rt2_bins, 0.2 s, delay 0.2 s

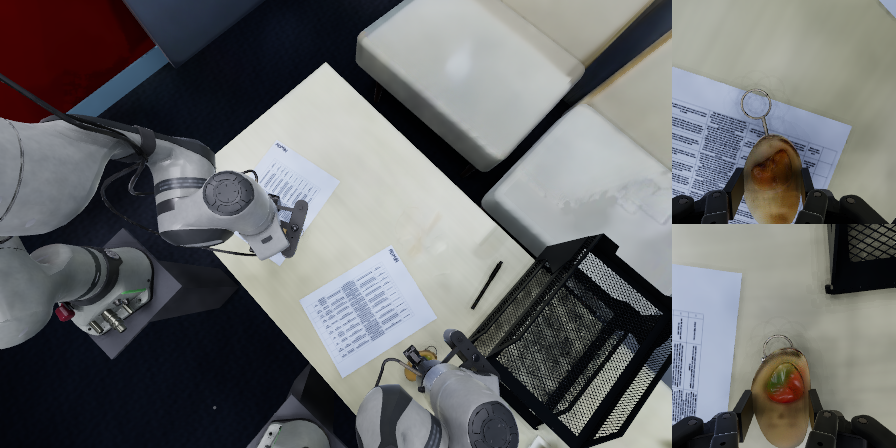R 334 -380 51, 0 0 -100, -14 -99 0, 49. L 337 98 50, 0 0 -100, -90 -44 0, 51. Camera 340 -113 852, 14 12 -98, 67 -75 0

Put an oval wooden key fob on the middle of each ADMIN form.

0 130 150 128 128 128 128 230 145 143 127 128 128 128 224
